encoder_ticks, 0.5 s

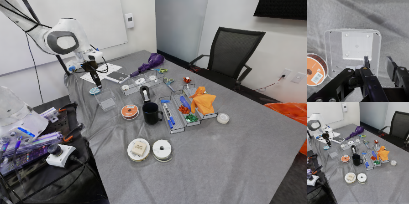R joints -7 -4 13 -160 -15 155 22, 373 32 127, 0 -12 -99, 4 99 -12, 32. Camera 307 -658 536, 40 62 -67, 81 -58 -6
1974,2006,2197,228,1873,3812,2295,32

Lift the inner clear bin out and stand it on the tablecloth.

1962,2071,2195,239,1816,3861,2345,32
